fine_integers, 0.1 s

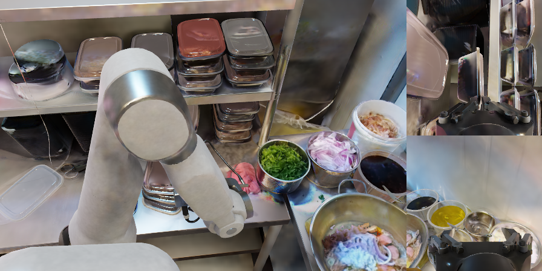R 662 -319 302, 79 21 -58, 28 -96 2, 88. L 285 470 254, 8 97 -24, 3 24 97, 7. Camera 106 -73 922, 25 60 -76, 92 -39 0
66180,-31928,30227,-26681,-3974,-13880,8776,28533,47016,25415,1075,24407,19039,676

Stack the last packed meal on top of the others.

66180,-31928,30227,-26681,-3974,-13880,8780,26501,44342,26755,1174,24848,18389,0
